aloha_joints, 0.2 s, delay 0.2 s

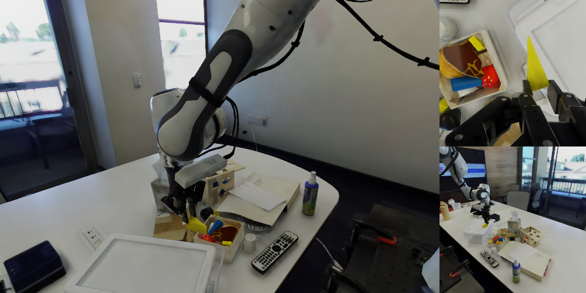R joints 20 36 -4 -110 3 140 19, 576 163 203, -9 -3 -100, 10 99 -4, 24. Camera 149 530 629, 60 -71 -37, -77 -63 -3
[0.347, 0.626, -0.073, -1.921, 0.046, 2.451, 0.327, 0.28]

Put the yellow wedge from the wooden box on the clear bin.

[0.409, 0.715, -0.057, -1.753, 0.017, 2.307, 0.369, 0.00]
